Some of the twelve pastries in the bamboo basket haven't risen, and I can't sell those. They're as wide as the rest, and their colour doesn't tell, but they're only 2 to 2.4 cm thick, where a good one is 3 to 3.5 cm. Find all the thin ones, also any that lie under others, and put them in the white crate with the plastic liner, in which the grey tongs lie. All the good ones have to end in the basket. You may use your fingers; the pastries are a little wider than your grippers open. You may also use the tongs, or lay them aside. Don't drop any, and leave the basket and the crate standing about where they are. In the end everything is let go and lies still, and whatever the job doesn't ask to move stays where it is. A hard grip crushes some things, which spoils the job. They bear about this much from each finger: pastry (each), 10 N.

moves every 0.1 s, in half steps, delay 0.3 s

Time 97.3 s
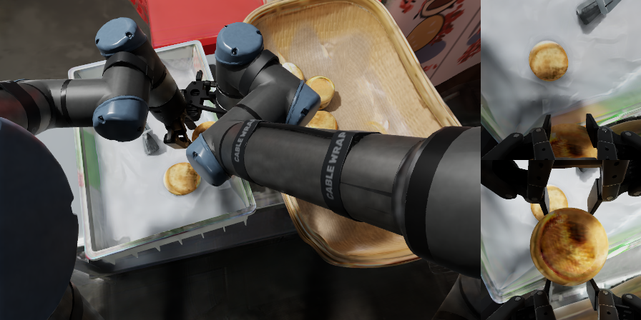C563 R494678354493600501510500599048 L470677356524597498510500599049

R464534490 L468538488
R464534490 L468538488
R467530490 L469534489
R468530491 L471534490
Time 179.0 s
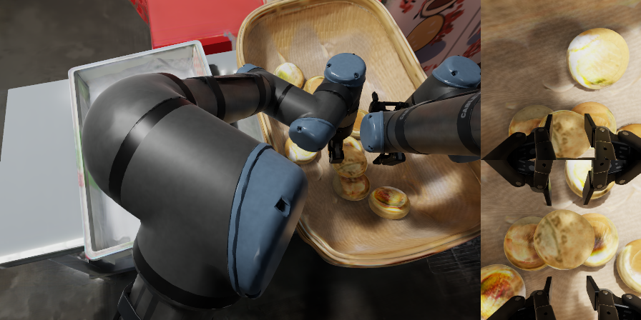C563 R590703357483598497504504600048 L561703358515599495504504600045

R501502494 L497498498
R502502492
R503502495
R503502495
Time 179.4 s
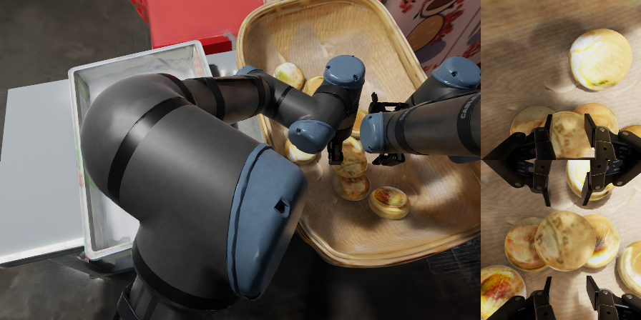C563 R589703357482598497503504600048 L561703357515599495504504600045

R503502495
R502502497
hold
hold
hold
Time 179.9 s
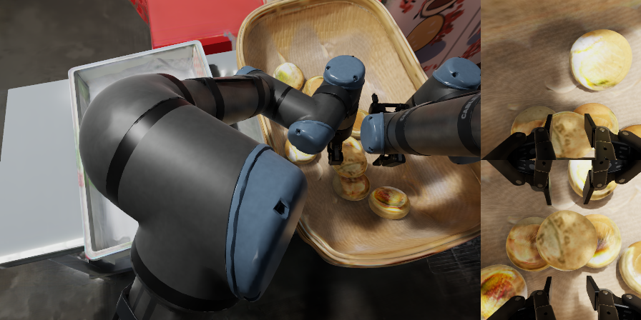C563 R590703356482598496503504600048 L561703357515599496504504600045

hold
R500508500 L500508500
R500514500 L499516497
R500520500 L499522497
R500522500 L498528496
R498522499 L498528496
R500518500 L498524496
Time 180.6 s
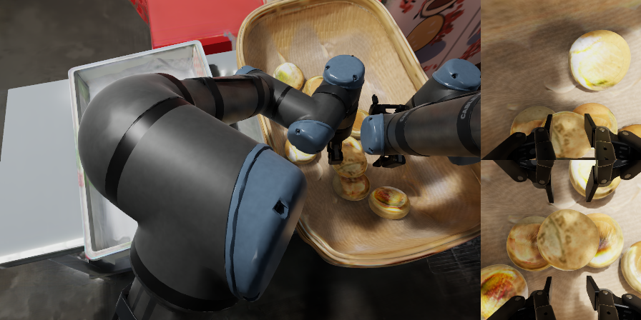C563 R590704356482598496503505600048 L561703358515599496504504600045

R499516502 L498522496
R499516502 L499522497
R499516502 L499522497
R499514502 L499520497
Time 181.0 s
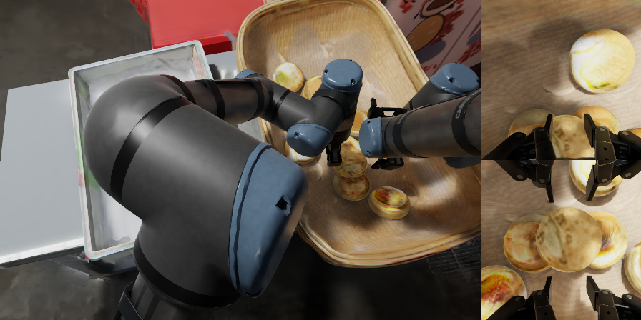C563 R590706356482598496503505600048 L560705357515599496504504600045

R497514501 L499520497
R497512501 L499518497
R498512499 L499518497
R497510501 L499516497
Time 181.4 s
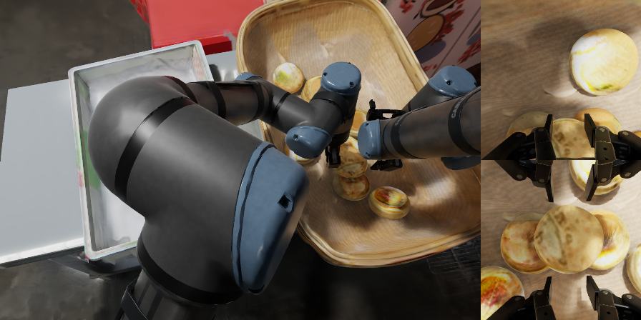C563 R590708356482598496503505600048 L560707357515599496504504600045

R499510502 L499516497
R499508502 L499514497
R499508502 L499514497
R499508502 L500514496
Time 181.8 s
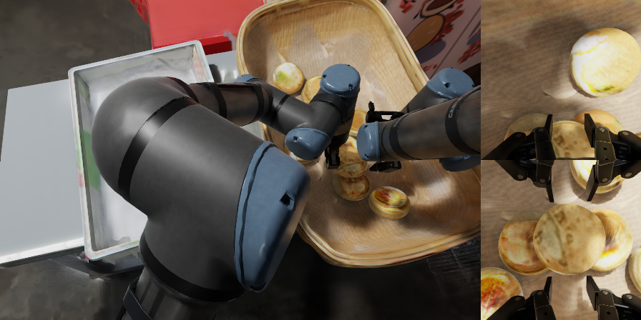C563 R590710356482598496503505600048 L560709357515599496504504600045

R499508502 L499514495
R499508502 L499514495
R499508502 L499514497
R499508502 L499514497
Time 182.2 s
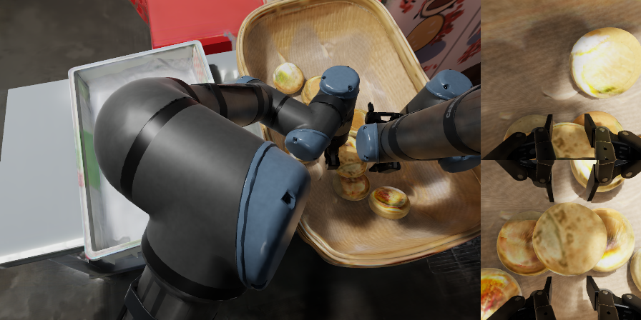C563 R590711356482598496503505600048 L560710357515599496504504600045

R499508502 L499514497
R499506502 L499514497
R499504502 L499510497
L499508497
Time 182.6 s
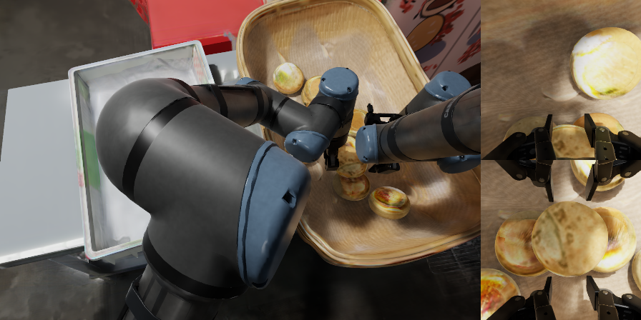C563 R590712356482598496503505600048 L560711357515599496504504600045

L499508497
L499506497
L499506497
L501504498
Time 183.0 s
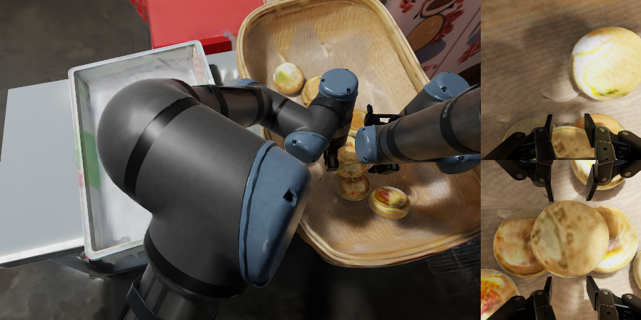C563 R590713356482598496503505600048 L560712357515599496504504600045

hold
hold
hold
hold
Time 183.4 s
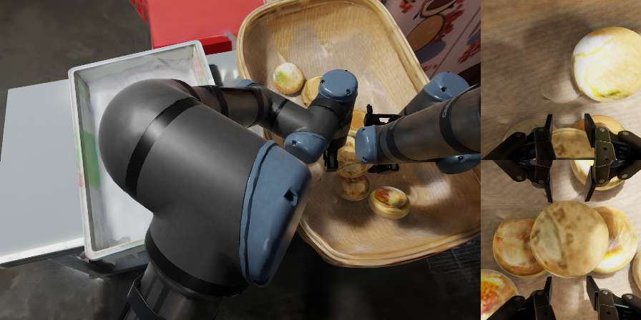C563 R590713356482598496503505600048 L560712357515599496504504600045

hold
R498500499 L503498499
R496500500 L504498500
R494500499 L505498499
R493500500 L507500500
R493500500 L507500500
R491500499 L507502500
R491500499 L507502500
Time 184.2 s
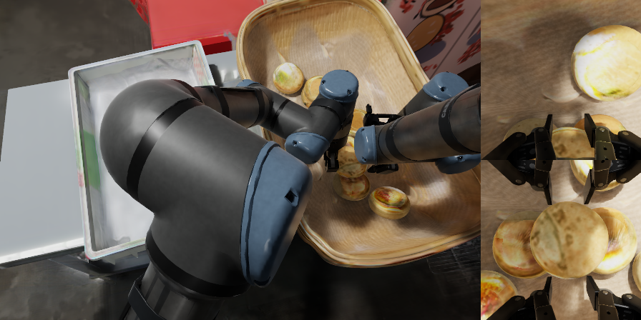C563 R589713356482598496503505600048 L560712357515599496504504600045

R494500499 L504502500
R497500498
hold
hold
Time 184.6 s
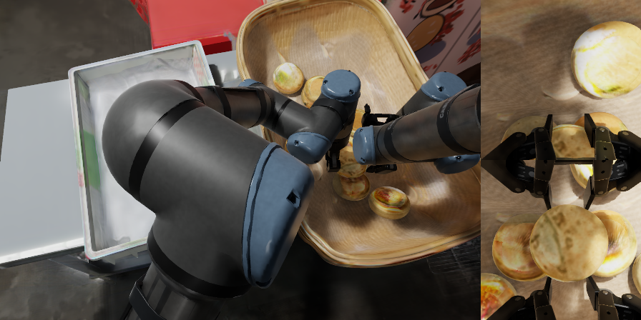C563 R588713356482598496503505600048 L562712357515599496504504600045

R498498499 L501500498
R496498500 L503500499
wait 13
R498496499 L503494499
R497492501 L503490499
R497480501 L503478499
R499470502 L504466500
R499460502 L504454500
R499454502 L503448502
R499450502 L505446503
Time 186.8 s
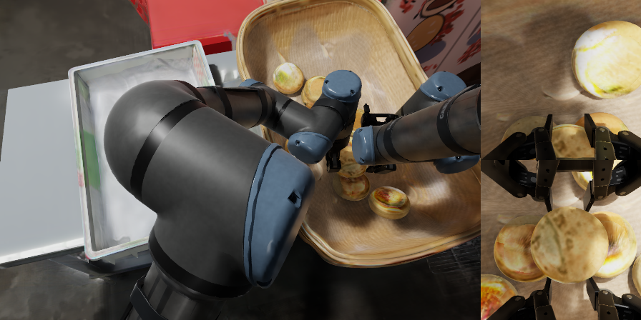C563 R588712356483598496503505600048 L562712357514599495504504600045

R500448504 L505444503
R500450504 L505444503
R500462504 L505456503
R498474503 L503468502
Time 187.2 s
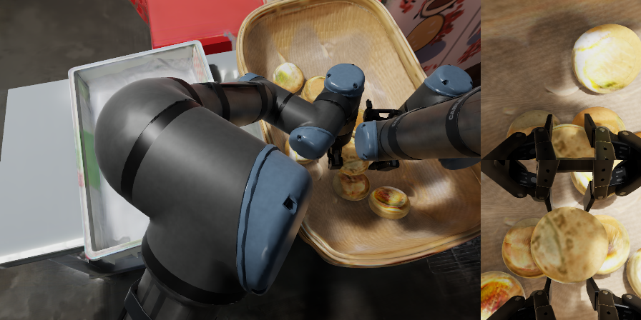C563 R588708356483598496503505600048 L562708356514599495504504600045

R499484502 L503478502
R499492502 L503484502
R499494502 L503488502
R499496502 L503490502
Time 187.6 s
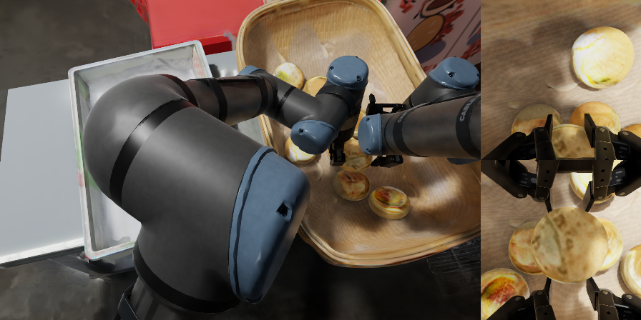C563 R588702356483598496503505600048 L562703357514599495504504600045

L503492502
L503492502
L503492502
L503492502
L503492502
L503492502
L503492502
L503492502
L503492502
R490490501 L495484501
R483482501 L488474500
R474474501 L479468499
R468468499 L473462498
R464466497 L469460498
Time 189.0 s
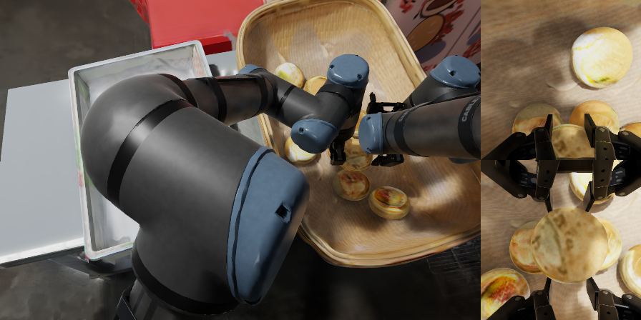C563 R588701356483598496503505600048 L562702357514599495504504600045

R463464496 L469460498
R463464496 L467458497
R466468498 L472464497
R466468498 L472462497
